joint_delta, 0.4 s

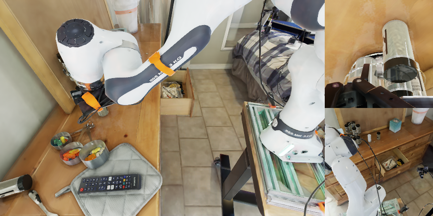R joints 31 34 -21 -93 -23 139 75, 749 101 92, 36 -35 -86, 69 73 -1, 86. Camera 384 500 485, 18 -70 -69, -97 -23 -2

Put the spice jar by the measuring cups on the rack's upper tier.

R465520513475504582440502
